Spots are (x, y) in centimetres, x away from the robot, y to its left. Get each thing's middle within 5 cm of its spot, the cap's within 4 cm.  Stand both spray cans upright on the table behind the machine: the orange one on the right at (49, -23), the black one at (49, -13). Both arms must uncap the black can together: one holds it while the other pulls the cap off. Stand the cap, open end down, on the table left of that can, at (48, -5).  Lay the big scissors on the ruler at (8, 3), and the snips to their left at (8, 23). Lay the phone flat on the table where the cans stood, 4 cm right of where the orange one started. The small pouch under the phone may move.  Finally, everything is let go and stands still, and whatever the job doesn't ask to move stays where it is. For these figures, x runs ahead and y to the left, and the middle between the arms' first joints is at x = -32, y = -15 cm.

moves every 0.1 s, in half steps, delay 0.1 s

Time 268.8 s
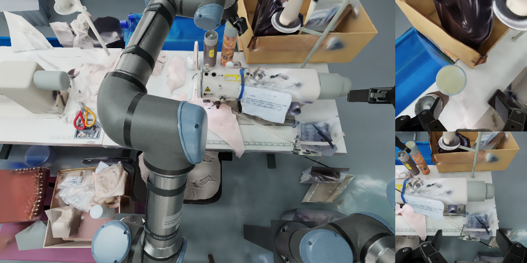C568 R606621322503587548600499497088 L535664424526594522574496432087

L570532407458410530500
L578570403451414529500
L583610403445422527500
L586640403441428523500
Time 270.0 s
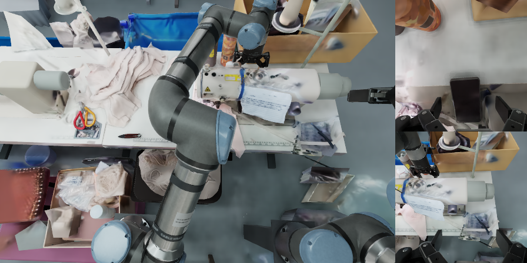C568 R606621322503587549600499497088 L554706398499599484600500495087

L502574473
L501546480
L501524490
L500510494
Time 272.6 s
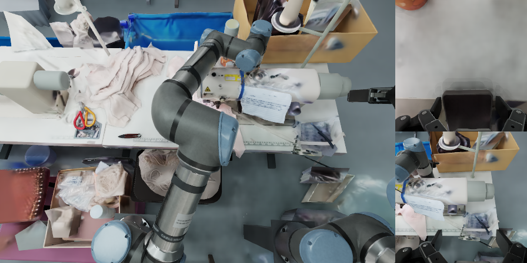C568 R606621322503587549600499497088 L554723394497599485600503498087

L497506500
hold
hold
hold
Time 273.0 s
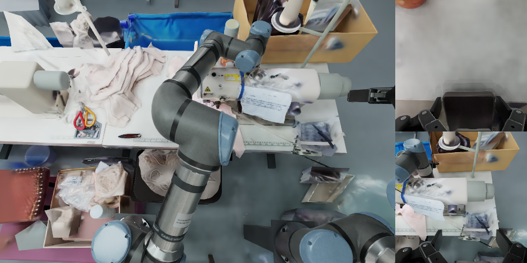C568 R606621322503587549600499497088 L553724394496599485600503498087

hold
hold
L501498498500500500460
L501498498500500500460
L501498498500500500460
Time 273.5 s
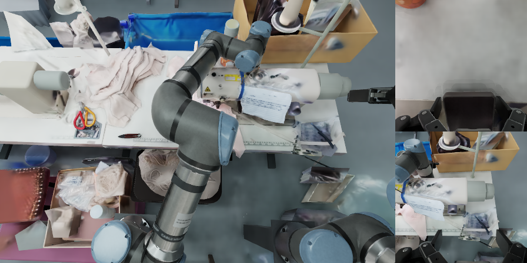C568 R606621322503587549600499497088 L553724394496599485600503498087

L500496500
L500496500500500500460
L500496500500500500460
L500474506500500503460
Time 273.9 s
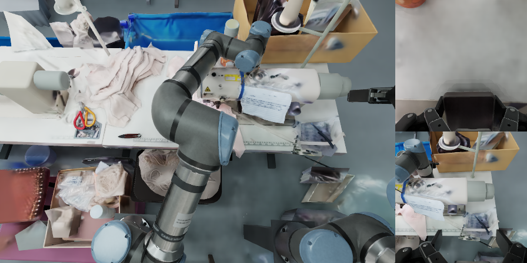C568 R606621322503587549600499497088 L553724394496599485600504498078

L502452513502502504460
L502426525509502505490
L501410535513502506490
L500398558530500505490
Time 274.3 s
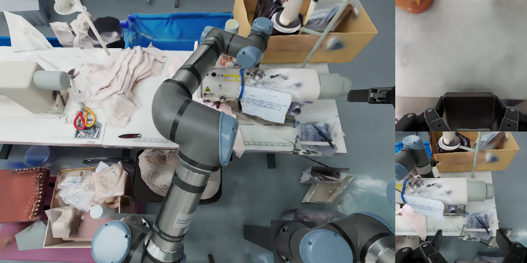C568 R606621322503587549600499497088 L553720395495599486600505498078

L500390577544498504490
L500384592558498503490
L499380599570498502490
L499368599579502500490
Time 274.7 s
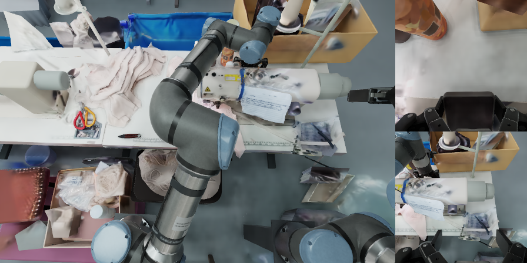C568 R606621322503587549600499497088 L553707403493600502600507499078

L499358597586504498490
L497344587588510496490
L494334574586514495490
L487318558572518493490
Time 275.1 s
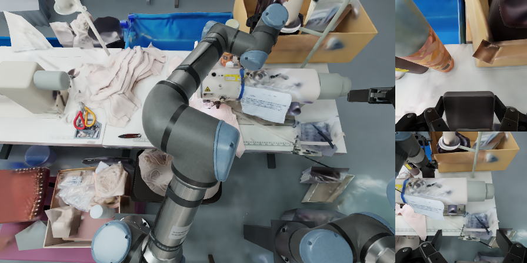C568 R606621322503587549600499497088 L553691416494593535600507499078

L480306541558520491490
L473294525539522491490
L466286515525524490490
L467304508513522490490
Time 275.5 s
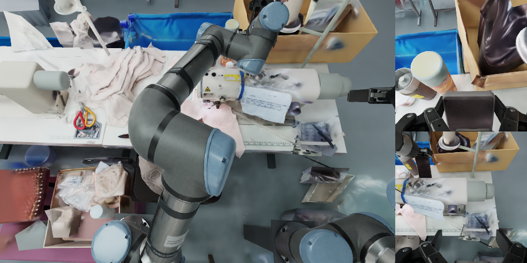C568 R606621322503587549600499497088 L551669421501582558600504493078

L469322502507522492490
L476370500502516494490
L484414500501510496490
L492450501500506497490
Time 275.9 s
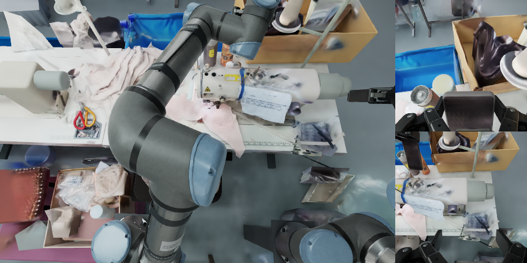C568 R606621322503587549600499497088 L548648422508579561599501484078

L494474500
L497486500
L499492502
L499496502
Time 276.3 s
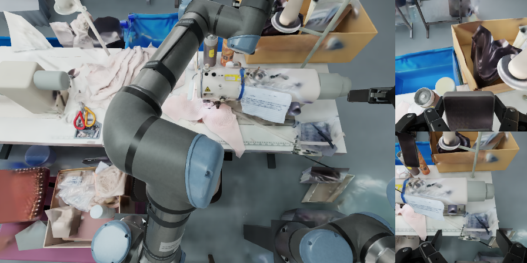C568 R606621322503587548600499497088 L547644422510579560598501483078

hold
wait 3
L470490492490490499490
L436478485480482499490
L386460473466466497490
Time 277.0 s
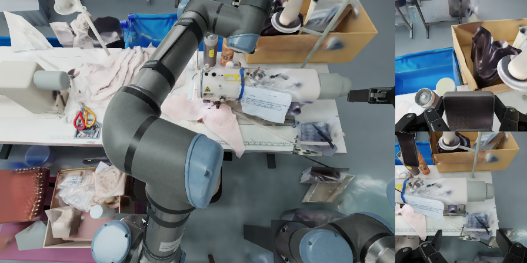C568 R606621322503587548600499497088 L546643422510580560599500483078

L346446465454454495490
L314444459448444493490
L294446455445436490490
L281456457449430488490
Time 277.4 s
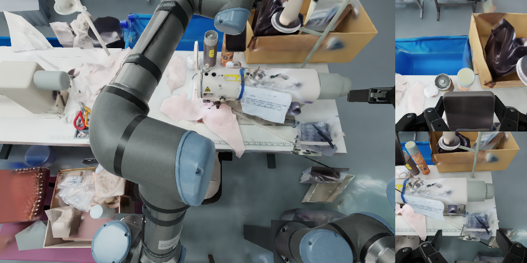C568 R606621322503587548600499497088 L529637419503588547600497500078

L274466459451426487490
L269480465458424485490
L268494469463422484490
L267508476471418485490
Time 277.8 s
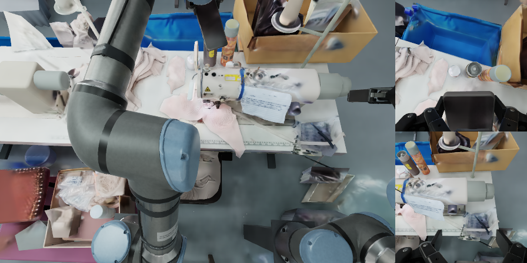C568 R606621322503587548600499497088 L503633414497596527595495530078

L267518479476416485490
L269526483479416485490
L268534485480416486490
L269538486482416484490
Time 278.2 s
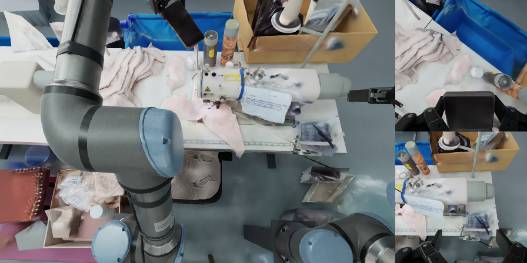C568 R606621322503587548600499497088 L475634412495599515579494561078

L268540488483416486490
L269542489483418486490
L271544490485422487490
L270548492486426488490
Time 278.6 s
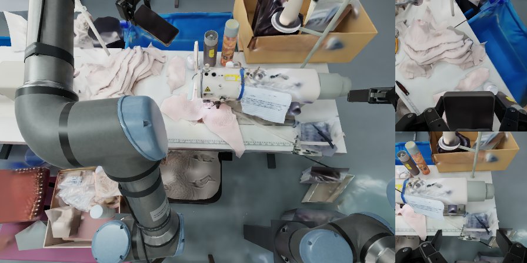C568 R606621322503587548600499497088 L447638411498600507553495585078

L271550493489430488490
L271552496491434489490
L271556496494438489490
L272560499495442490490
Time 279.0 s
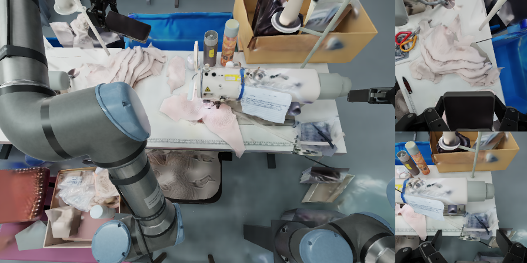C568 R606621322503587548600499497088 L419644410501600503526497597078

L273562500497446492490
L273564500498450493490
L273566503500452494490
L273568503500454494490
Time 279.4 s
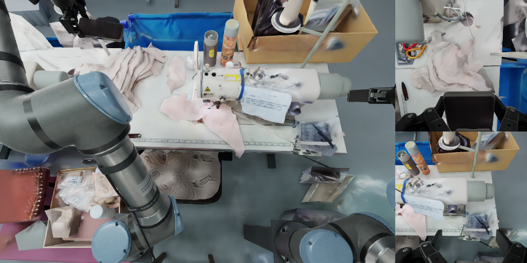C568 R606621322503587548600499497088 L392651410504600502503498600078

L273568503500456494490
L273568503500456494490
L273570503501458496490
L278576504501458496490
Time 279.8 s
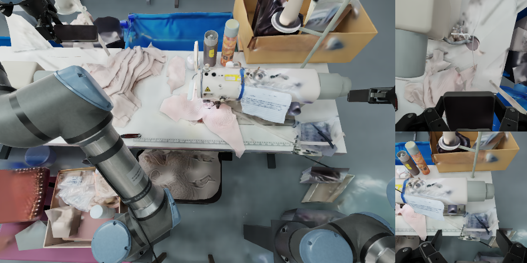C568 R606621322503587548600499497088 L365658411505600503484498599078

L281584507501460496490
L301604511501464496490
L320624516501470496490
L356648524502478494490
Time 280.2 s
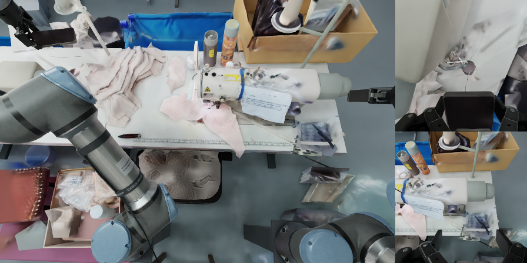C568 R606621322503587548600499497088 L339668412506600505468498595078

L386666528502486494490
L415680535504492495490
L435690539
L453684536503500497490
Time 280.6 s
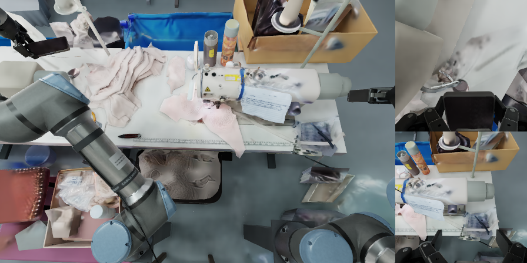C568 R606621322503587548600499497088 L323686415508599506461497592078

L466678534
L478660526
L487646521497500497490
L494624513
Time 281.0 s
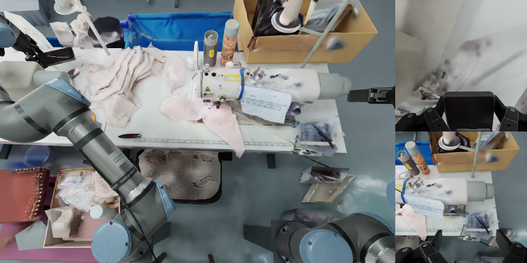C568 R606621322503587548600499497088 L318707420509599507461496592078

L499606507
L500584506
L502570504
L503554500
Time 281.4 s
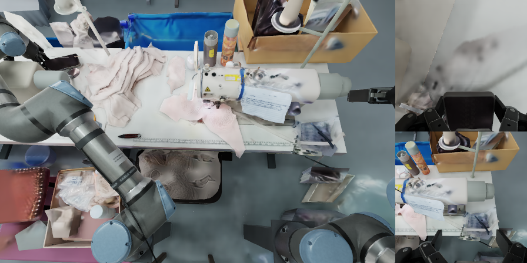C568 R606621322503587548600499497088 L317719421509599507461497592078

L503538500
L504524498
L504516498
L504512498
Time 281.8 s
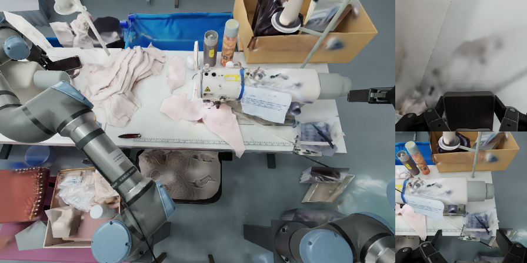C568 R606621322503587548600499497088 L317723421509599507461498592078

L504510498
L504508498
L503506500
L503504500
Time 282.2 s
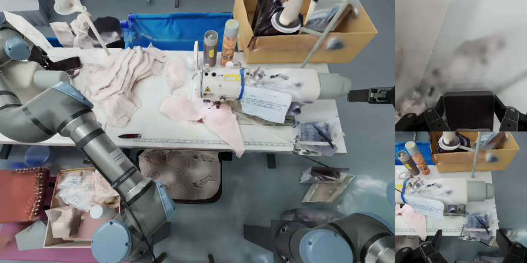C568 R606621322503587548600499497088 L318724421509599506461498592078

hold
hold
hold
hold
L500498500500500500514
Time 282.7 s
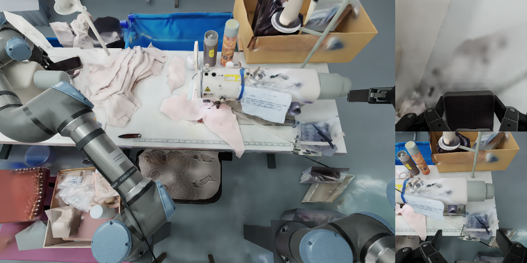C568 R606621322503587548600499497088 L318725421510599506461498592078

L500498500500500500510
L500496500500500500510
L497496500500500500510
L498462499500500500510
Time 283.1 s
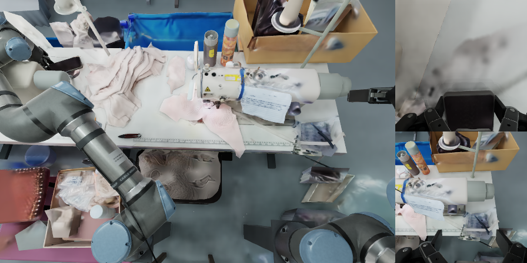C568 R606621322503587548600499497088 L318725421510599506461499592082

L498428499
L502378494502498504500
L505334488505498507500
L530312478503488508500
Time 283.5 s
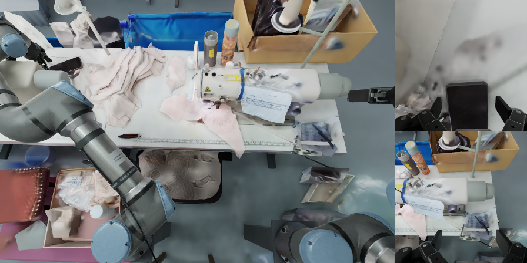C568 R606621322503587548600499497088 L318718421510599506461499592087

L556302469502480510500
L605330458501464508500
L642358451498452506500
L675388447496440505500
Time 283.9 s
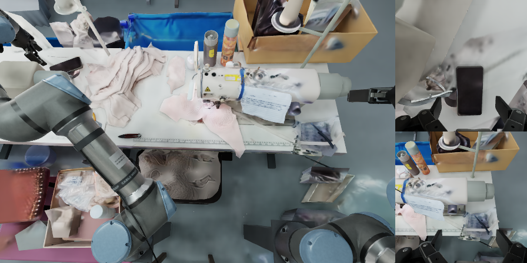C568 R606621322503587548600499497088 L324696418505600507454496589087

L696410444495434503500
L707422440495430503500
L712430440494428500500
L712436432494424500500
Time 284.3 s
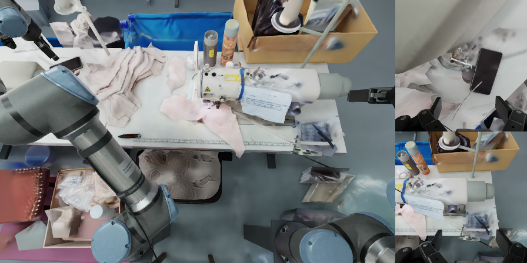C568 R606621322503587548600499497088 L346683411502600506433497574087

L710440422494420500500
L690454392496414502500
L673468364496408502500
L632490331496408502500
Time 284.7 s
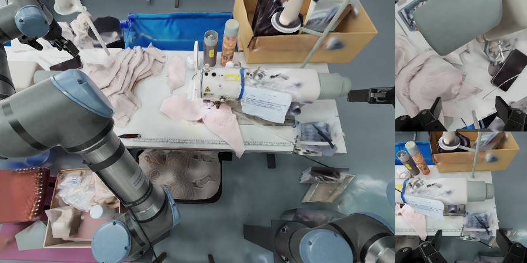C568 R606621322503587548600499497088 L371676402500600504412498548087

L595510307497408503500
L555530292497412503500
L526544282499416502500
L497570289499422502500
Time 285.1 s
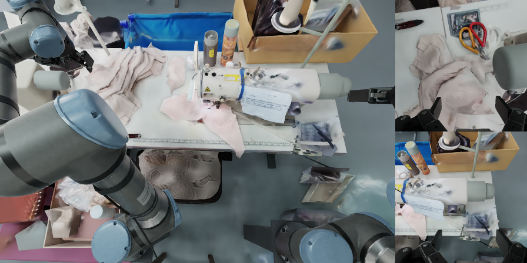C568 R606621322503587548600499497088 L384676381498600502401498512087

L479592300500428500500
L461618337498440499500
L446636372500452497500
L437652417498468496500
